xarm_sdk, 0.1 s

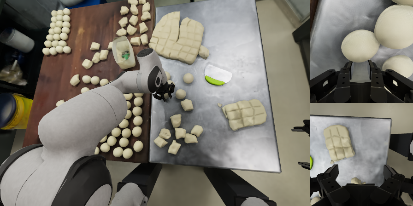R 336 -293 319, 2 1 -100, -100 -3 -2, 85. L 560 114 37, -32 -20 -93, 53 -85 0, 28. Camera 368 54 763, 21 18 -96, 4 -98 -17
right.set_servo_cartesian([336.4, -293.3, 319.1, -178.8, 0.3, -88.4])
right.set_gripper_position(849)
left.set_servo_cartesian([560.1, 113.8, 36.7, -179.9, 22.3, 32.2])
left.set_gripper_position(282)

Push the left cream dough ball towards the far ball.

left.set_servo_cartesian([595.7, 132.1, 23.8, -180.1, 20.8, 30.0])
